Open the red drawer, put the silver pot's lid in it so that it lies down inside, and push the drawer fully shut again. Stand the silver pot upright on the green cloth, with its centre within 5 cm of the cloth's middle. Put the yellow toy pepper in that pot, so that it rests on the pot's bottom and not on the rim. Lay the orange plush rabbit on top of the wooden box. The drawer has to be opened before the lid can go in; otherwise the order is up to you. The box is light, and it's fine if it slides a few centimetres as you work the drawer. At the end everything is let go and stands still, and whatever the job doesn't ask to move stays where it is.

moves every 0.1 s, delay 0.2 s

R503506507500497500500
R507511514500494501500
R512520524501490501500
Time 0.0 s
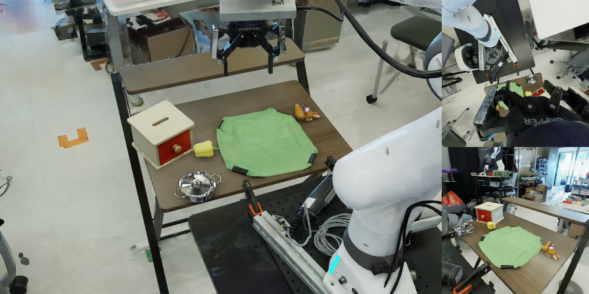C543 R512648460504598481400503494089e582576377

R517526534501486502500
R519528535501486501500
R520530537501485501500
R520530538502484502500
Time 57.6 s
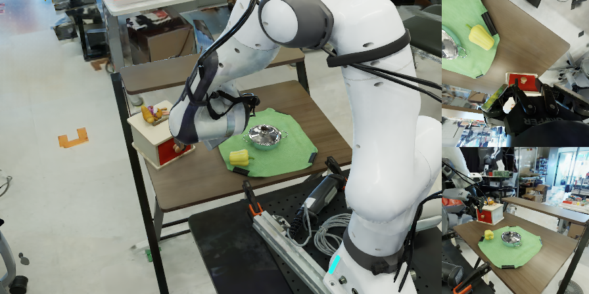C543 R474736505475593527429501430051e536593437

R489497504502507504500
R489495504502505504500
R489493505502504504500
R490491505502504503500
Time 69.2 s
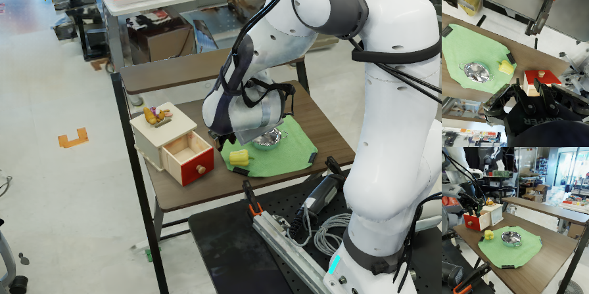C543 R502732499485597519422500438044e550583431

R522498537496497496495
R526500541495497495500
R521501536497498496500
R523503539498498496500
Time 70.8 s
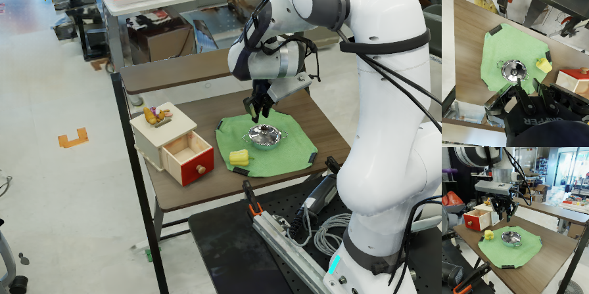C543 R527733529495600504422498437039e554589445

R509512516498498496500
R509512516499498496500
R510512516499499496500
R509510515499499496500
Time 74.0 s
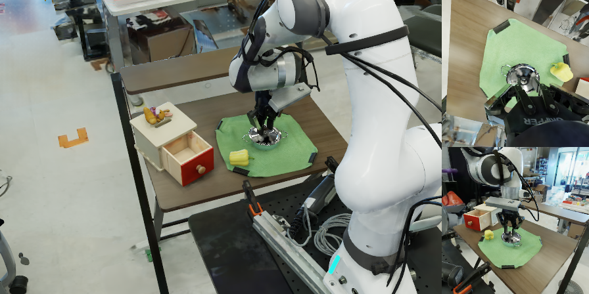C543 R532750533502600497423500436039e550601456

R497514507503500502500
R497512506503500502500
R497509506503500502500
R497506506502500502500
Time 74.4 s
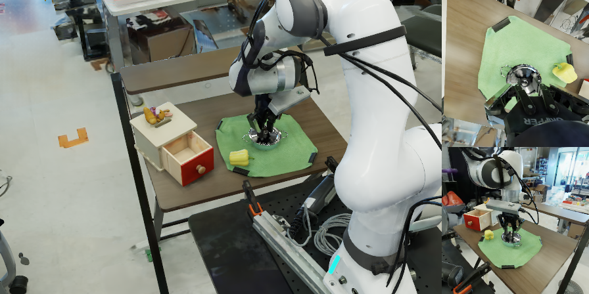C543 R532752533502600497423500436039e550602458

R497505506502500502500
R497504506502500502500
R497505505502499502462
R499504503502499501462
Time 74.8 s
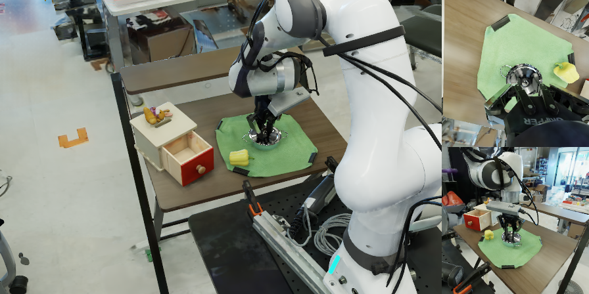C543 R532753534502600498423500437039e549603458

R500504502501499501464
R502505499500499500475
R501505498500499500483
R501505498500499499483
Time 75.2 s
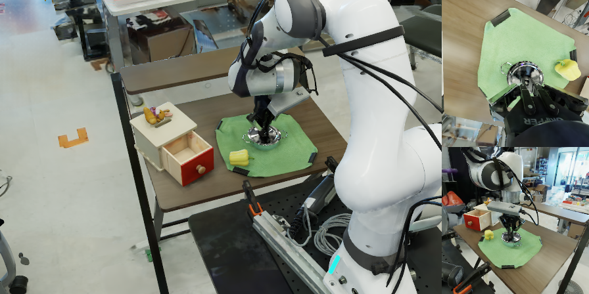C543 R531753535500600500423500437017e549603458

R501505498500499499483
R501504497
R501504497
R501504497
R501504497
R501504497
R501504497
R501504497
R501504497
R501504497
R501504497
R501504497
R501504497
R501504497
R501504497
R501504497
R501504497
R501504497
R501490497
R501476497
R489459489498500498490
R477443481497500497490
R468440473496500496490
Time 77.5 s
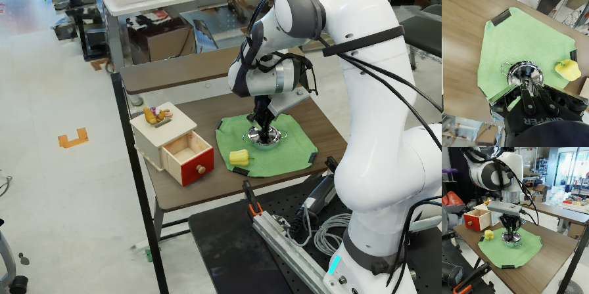C543 R531753536500600500423500436017e549603458

R463444468496501496490
R466453465497502496490
R481466471497502496490
R484472471497502495490
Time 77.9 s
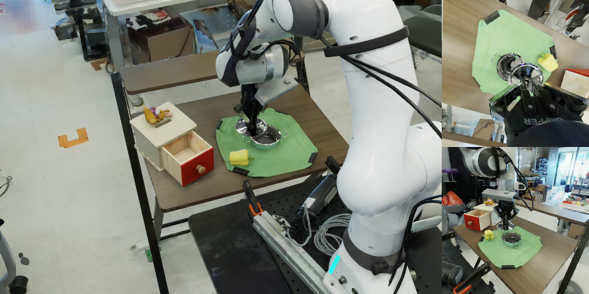C543 R519741532500600498424499435017e547598452

R484473471497502495490
R478471468498503495490
R483473473498503495490
R480471472498502495490
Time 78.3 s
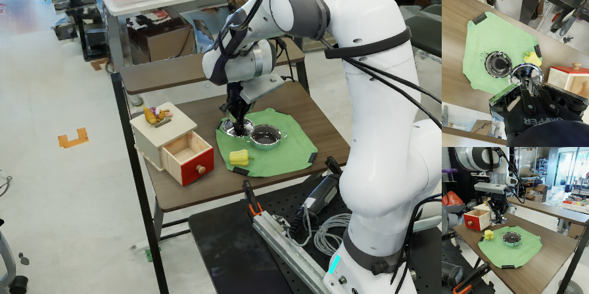C543 R510737526501600496425498434017e545595447

R479471472498502495490
R475469470498502495490
R481472476498503495490
R479472476499503496490
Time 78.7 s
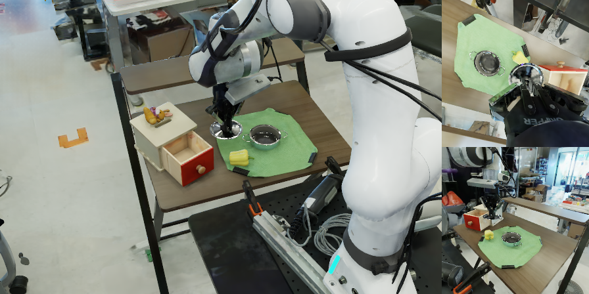C543 R500734519502600494425498434017e543593443

R477472476499503495490
R473471473498502495490
R479473478499502495490
R478475478499502495490
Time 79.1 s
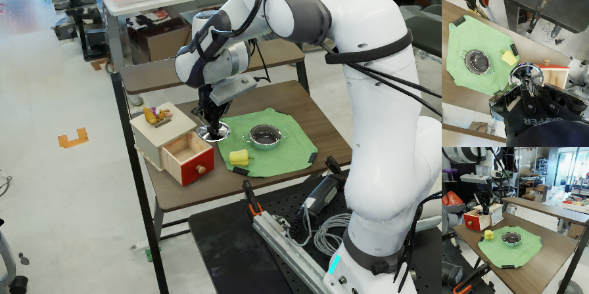C543 R491731513503600493424498435017e541592440

R481477479499503495490
R482479479499503495490
R483481481499502495490
R488482485499502495490
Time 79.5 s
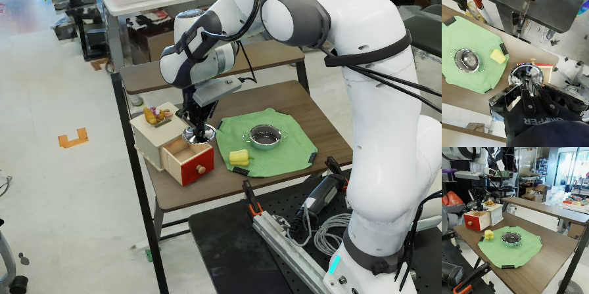C543 R481728507504600491425497434017e538592438

R494489490500502494490
R499494494500503494490
R502499497500503494490
R503500498500502494490
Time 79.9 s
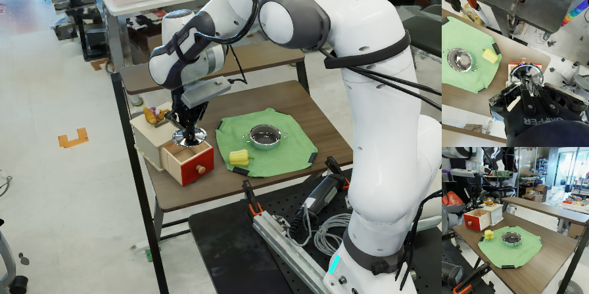C543 R475726503504599490425497434017e537592436

R503500498500502495490
R502499498500502495490
R501498498500502495490
R501496499501503496490
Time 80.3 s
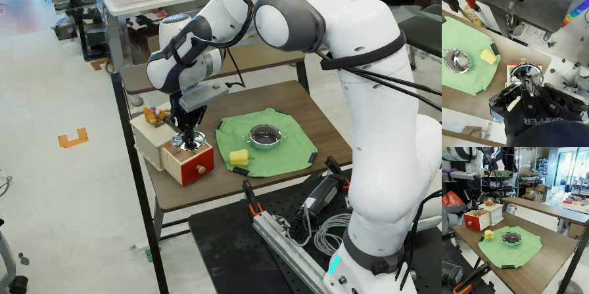C543 R475729502506599489425497434017e535594437

R502493499501503496490
R503491500501503496490
R503489500501502496490
R503489500501502496490
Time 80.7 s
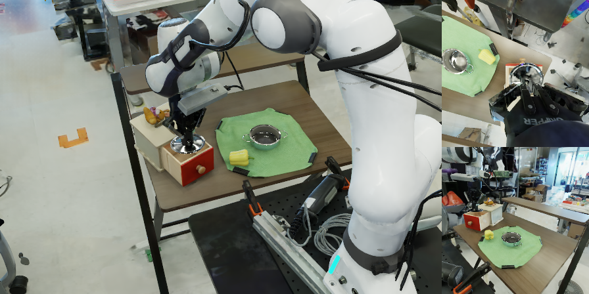C543 R474732502506599488425497434017e534595438

R503489500501502496490
R504489499501502497490
R504491499
R505493499
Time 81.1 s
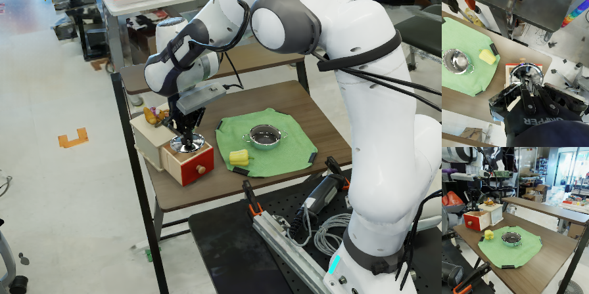C543 R474731502508599489424499435017e534595438

R505494499
R504496499
R503498498
R502500498
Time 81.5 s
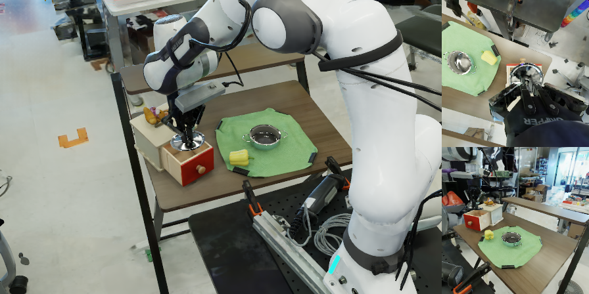C543 R474729502509599489423500436017e534595437

R502501497
R502502498
hold
hold
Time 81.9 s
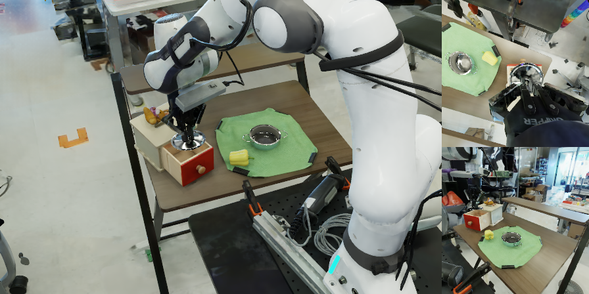C543 R475729502509599489423500436017e535594437

hold
hold
R498500501
R498500501
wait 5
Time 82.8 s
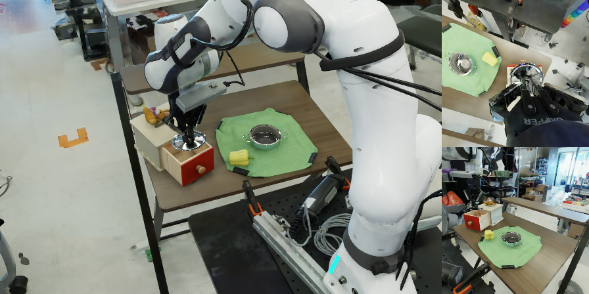C543 R475729502509599489423500436017e535594437

hold
R499506500496500497490
R499511500493500494490
R498516501489500490490
R495520505486500488490
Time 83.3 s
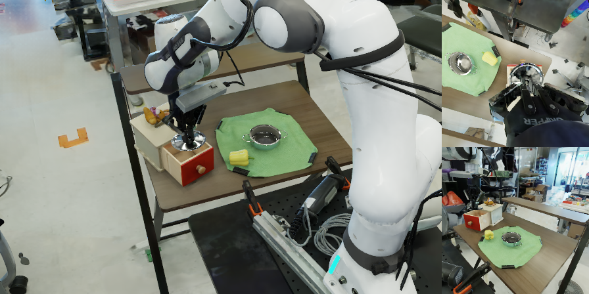C543 R475729501510599489423500436017e534595437

R490521511487500489490
R486521516490501492490
R482519519492501494490
R481516519493501496490
